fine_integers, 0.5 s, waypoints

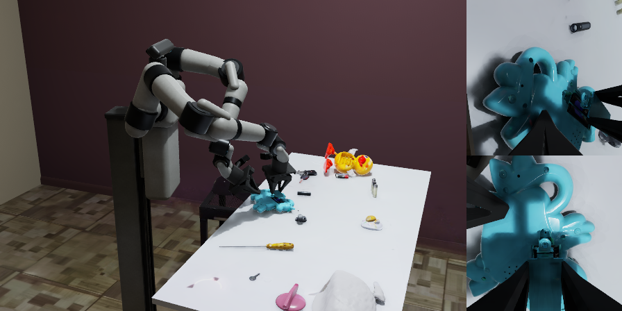R 453 -47 57, -11 17 -98, 83 55 0, 28. L 387 -28 39, 73 26 -63, 68 -29 68, 0. Base. Camera 592 -1750 807, -16 93 -34, 99 17 0
45251,-4721,5745,-13971,-26038,-1478,2778,38697,-2773,3946,19917,16562,11591,0,0,0,0

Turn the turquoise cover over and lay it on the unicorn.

45109,-4762,5394,-13967,-26035,-1481,2208,38050,-2886,3310,19936,16568,11553,0,-1,0,-6
